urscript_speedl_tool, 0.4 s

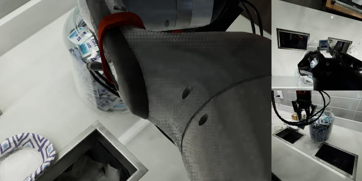R 54 602 399, 4 99 -12, -60 -7 -80, 46. Camera 837, -1 85 52, 100 1 0

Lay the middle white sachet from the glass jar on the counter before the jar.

speedl(in_tool([0.046, 0.012, 0.103, 0.00, 0.19, 0.01]), a=5)
rq_move(152)
